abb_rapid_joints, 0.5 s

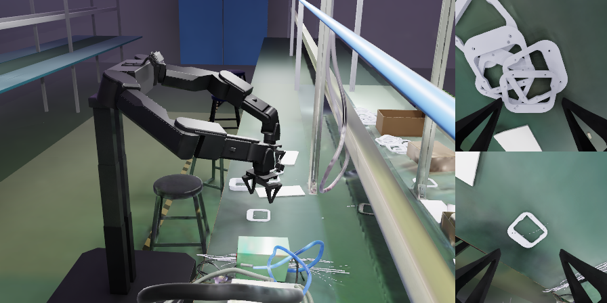R joints -70 36 89 -67 -75 13 73, 525 -243 85, 0 0 -100, 71 -70 0, 99. L joints 75 -23 -106 44 -13 -62 27, 539 240 26, -6 -17 -98, -86 51 -3, 99. Camera 560 -1766 809, -10 93 -34, 99 10 0
T_ROB_R: MoveAbsJ [-69.8,36.2,88.9,-66.8,-75.1,12.7,73.0], vmax, fine, tool0;
T_ROB_R: g_MoveTo 98.7;
T_ROB_L: MoveAbsJ [74.7,-23.2,-105.5,44.1,-13.1,-61.5,26.9], vmax, fine, tool0;
T_ROB_L: g_MoveTo 99.1;

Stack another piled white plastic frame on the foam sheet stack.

T_ROB_R: MoveAbsJ [-69.6,36.1,88.9,-66.4,-75.5,13.0,73.1], vmax, fine, tool0;
T_ROB_R: g_MoveTo 100.0;
T_ROB_L: MoveAbsJ [73.7,-22.4,-105.2,42.8,-12.7,-60.8,26.9], vmax, fine, tool0;
T_ROB_L: g_MoveTo 99.7;
